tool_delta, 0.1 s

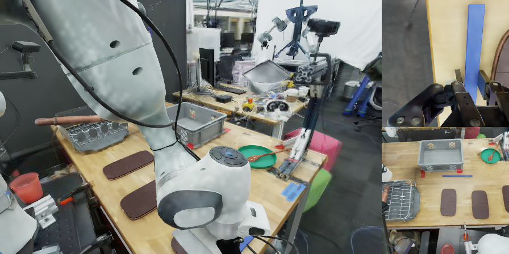R 57 533 279, 0 100 0, -64 0 77, 27. Camera 546, -2 43 90, 100 5 0

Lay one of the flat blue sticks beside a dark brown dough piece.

R500504465500500499501
